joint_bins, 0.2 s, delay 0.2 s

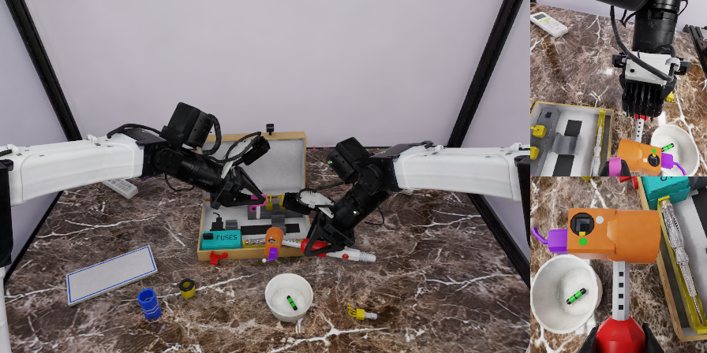R joints 38 109 79 -42 -33 -37, 290 -87 89, -10 60 -79, 96 -15 -24, 30. L joints -36 110 88 -25 41 24, 337 16 180, 2 -83 -55, -98 -14 17, 7. Camera -169 -1 663, 76 0 -65, 0 -100 -1

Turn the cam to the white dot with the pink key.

128 128 128 128 128 128 47 127 132 130 127 130 131 3
